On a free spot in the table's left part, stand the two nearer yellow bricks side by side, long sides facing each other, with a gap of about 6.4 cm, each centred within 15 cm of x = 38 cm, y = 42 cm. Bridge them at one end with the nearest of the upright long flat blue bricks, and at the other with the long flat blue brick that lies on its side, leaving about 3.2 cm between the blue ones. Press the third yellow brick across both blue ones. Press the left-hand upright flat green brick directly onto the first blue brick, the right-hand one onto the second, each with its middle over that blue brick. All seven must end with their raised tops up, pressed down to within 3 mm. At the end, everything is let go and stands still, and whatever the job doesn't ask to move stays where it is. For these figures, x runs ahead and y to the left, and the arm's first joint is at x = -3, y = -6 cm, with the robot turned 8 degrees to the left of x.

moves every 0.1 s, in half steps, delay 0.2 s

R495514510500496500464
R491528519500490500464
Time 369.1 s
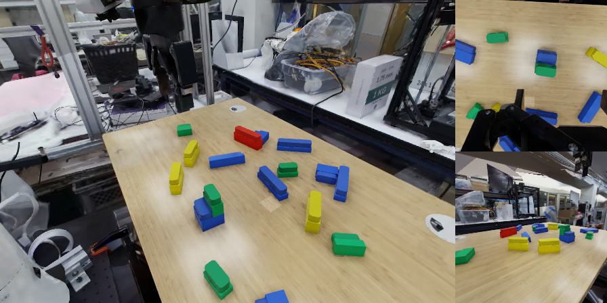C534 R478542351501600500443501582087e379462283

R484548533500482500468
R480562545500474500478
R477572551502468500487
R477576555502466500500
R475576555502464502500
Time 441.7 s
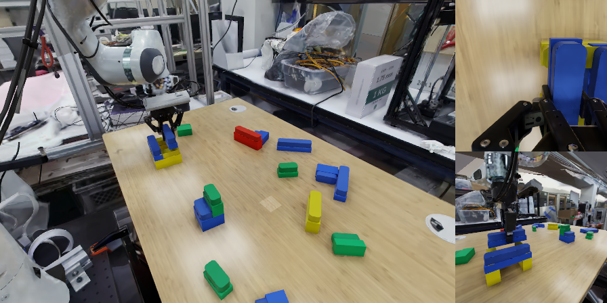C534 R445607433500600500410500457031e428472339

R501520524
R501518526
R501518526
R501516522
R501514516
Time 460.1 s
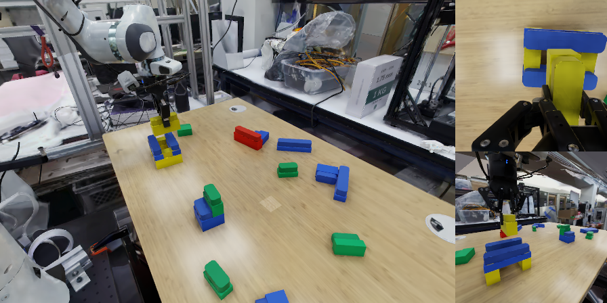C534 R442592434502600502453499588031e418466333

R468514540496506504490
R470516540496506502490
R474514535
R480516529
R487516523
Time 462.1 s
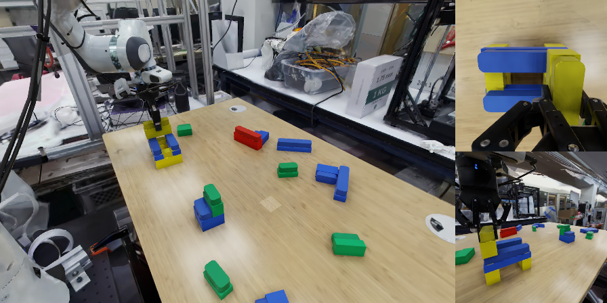C534 R434601443501600501457500590031e420472343

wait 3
R504500498
R506502498
R506506498
R506510498
R506514498
R506516500
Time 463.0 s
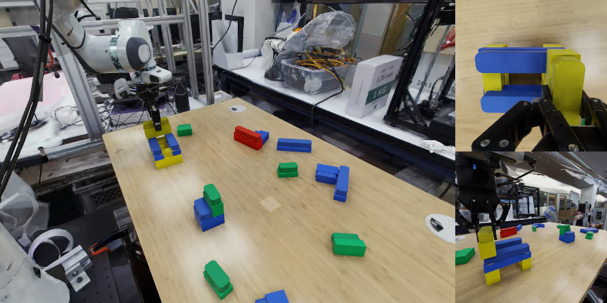C534 R433601444500600500457500590031e420473344

R506520502
R506520502
R506524502
R506528502
R506528504
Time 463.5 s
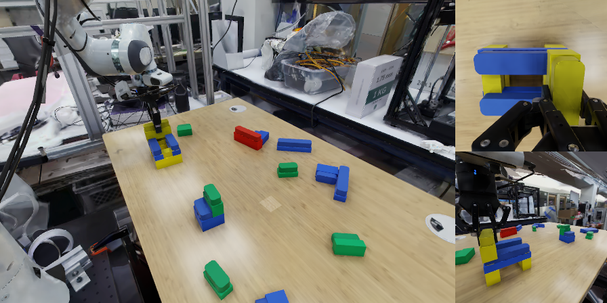C534 R433604443500600499457501590031e420474345

R508526504
R508522504
R508522502
R508528502
R508532502
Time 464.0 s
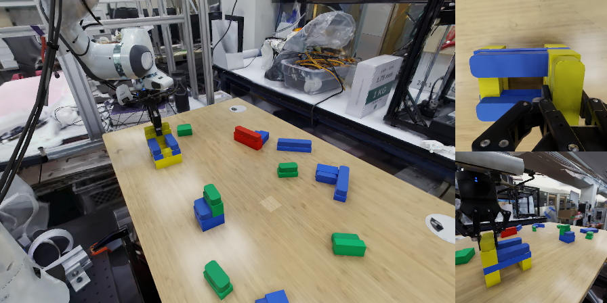C534 R433606444500600499457501590031e421475346

R508532502
R506532500
R506532500
R506532500
R506532500
R506532500
R506532500
R506532500
R504516500502502502520
R502500500502502502520
R501482488502502502520
R499462476502502502513
R503436474
R505414472
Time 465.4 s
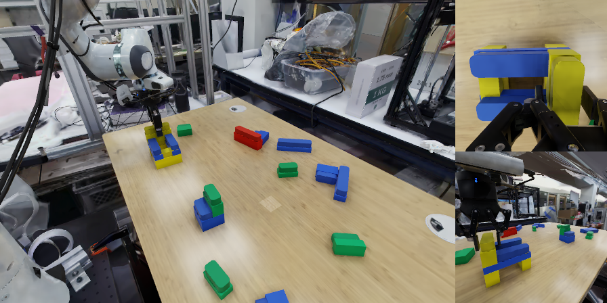C534 R434606444501600500457500590051e421474345

R524416461500506502500
R542426454500506504500
R561452449500506504500
R573476446500506506500
R577494448500506506500
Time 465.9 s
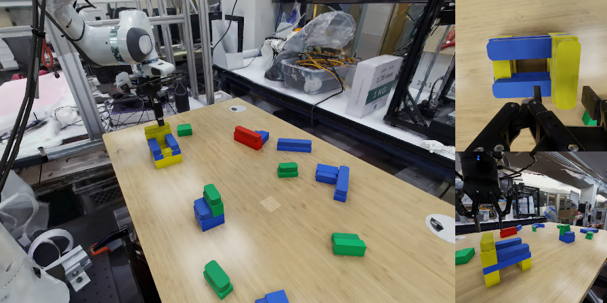C534 R440594442502600501460500592051e420470340

R577504450500506506500
R576506456500504504500
R576508462500506504500
R574510466502506506500
R576514468502506506500
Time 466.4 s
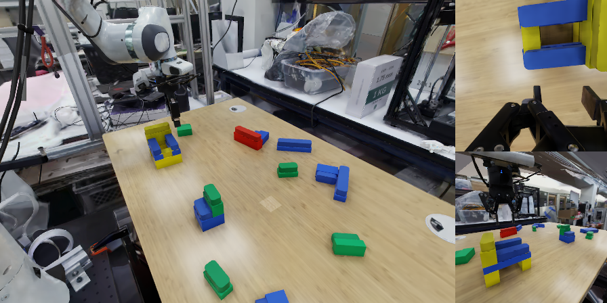C534 R457594435502600500466501594051e423469337

R577516470502506506500
R579518472504506506500
R579518474504506506500
R581518476506508506500
R581516476506508504500
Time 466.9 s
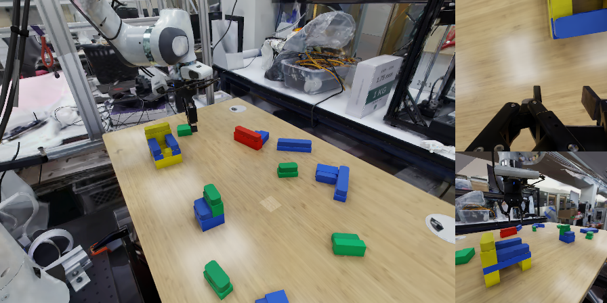C534 R472596428502600498471502596051e428470336

R583516478506508504500
R581516478506508504500
R583516478506508506500
R583518478506508506500
R585518477506506504500
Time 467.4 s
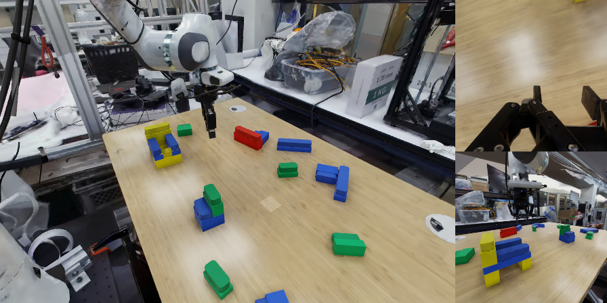C534 R488599422502600498478502597051e433472336

R585518477504506504500
R583518480504506504500
R583518480506508504500
R583518478506508504500
R585518476504508506500
